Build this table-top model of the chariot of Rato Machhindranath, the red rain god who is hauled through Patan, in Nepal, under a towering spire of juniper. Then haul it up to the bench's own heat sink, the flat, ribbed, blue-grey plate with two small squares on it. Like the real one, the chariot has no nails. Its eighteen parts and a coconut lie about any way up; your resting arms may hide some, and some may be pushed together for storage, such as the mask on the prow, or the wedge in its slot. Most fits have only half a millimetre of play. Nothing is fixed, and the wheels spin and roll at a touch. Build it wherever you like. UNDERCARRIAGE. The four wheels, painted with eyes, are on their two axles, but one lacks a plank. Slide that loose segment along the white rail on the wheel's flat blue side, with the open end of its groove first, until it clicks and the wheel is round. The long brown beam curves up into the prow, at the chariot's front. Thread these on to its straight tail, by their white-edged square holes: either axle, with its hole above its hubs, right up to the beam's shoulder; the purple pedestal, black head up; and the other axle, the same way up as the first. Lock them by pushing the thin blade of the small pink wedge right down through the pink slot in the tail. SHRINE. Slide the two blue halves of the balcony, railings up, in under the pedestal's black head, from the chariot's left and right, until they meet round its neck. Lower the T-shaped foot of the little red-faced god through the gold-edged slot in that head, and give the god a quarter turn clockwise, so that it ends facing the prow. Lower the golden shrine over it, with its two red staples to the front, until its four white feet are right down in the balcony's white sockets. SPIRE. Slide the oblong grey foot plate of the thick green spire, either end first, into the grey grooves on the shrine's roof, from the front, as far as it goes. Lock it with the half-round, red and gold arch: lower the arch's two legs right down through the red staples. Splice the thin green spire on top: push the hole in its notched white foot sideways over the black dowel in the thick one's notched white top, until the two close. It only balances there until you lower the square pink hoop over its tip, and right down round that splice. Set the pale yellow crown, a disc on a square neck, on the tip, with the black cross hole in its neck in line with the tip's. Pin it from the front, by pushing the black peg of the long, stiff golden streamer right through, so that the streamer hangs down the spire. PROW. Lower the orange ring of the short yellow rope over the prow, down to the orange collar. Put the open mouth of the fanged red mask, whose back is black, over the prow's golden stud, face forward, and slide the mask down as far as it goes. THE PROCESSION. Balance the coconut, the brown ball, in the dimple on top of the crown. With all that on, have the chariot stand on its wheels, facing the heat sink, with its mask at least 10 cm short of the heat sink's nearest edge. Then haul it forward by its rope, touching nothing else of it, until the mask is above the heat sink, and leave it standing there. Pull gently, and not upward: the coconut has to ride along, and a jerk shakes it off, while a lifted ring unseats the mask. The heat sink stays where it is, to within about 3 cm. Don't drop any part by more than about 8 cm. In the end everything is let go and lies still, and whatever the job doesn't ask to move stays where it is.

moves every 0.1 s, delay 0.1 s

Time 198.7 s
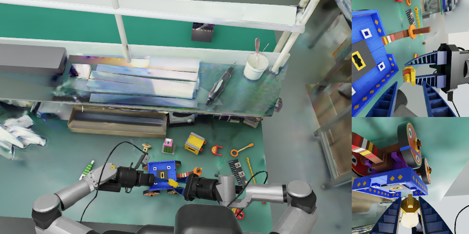C563 R505801310432571520471500404028e612721281 L495793311587548501548413486041e399723269

L516509500500502501505
L519509501500502500500
L516508499
L512506500
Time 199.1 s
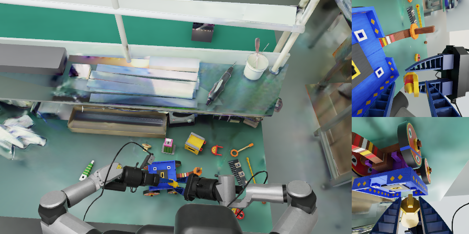C563 R505801310432571520471500404028e612721281 L500796312587549499548414485047e402726272

L506503500
L503500500
hold
hold
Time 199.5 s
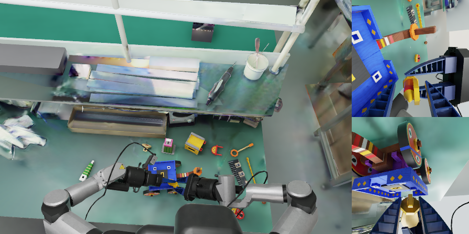C563 R505801310432571520471500404028e612721281 L503798312587549499548414485047e403728273

hold
L501500500500500500462
L501500500500500500462
L501500499500500500474
L500500500500500500489
